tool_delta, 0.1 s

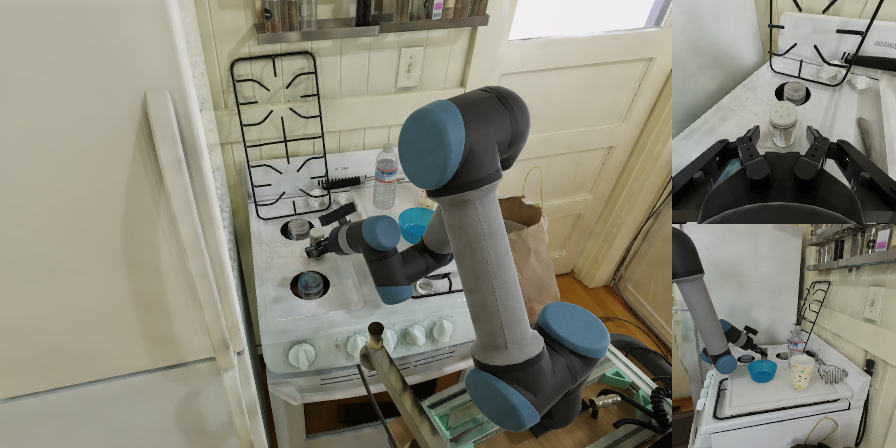R -37 774 879, -49 65 59, 78 1 63, 72. Camera 831, 0 62 78, 100 0 0

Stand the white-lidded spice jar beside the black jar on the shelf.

R501500517500501500460
